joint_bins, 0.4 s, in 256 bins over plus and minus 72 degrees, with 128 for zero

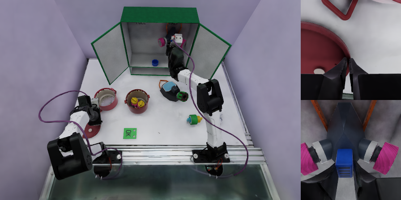R joints 24 131 104 36 27 -4, 644 -106 248, 99 -7 13, -6 -100 -2, 24. L joints 17 69 33 -35 3 7, 198 361 25, 31 5 -95, 18 -98 1, 7. Camera -107 37 850, 49 0 -87, -1 -100 0

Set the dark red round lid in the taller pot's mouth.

128 129 126 131 128 128 0 128 128 128 128 128 128 0
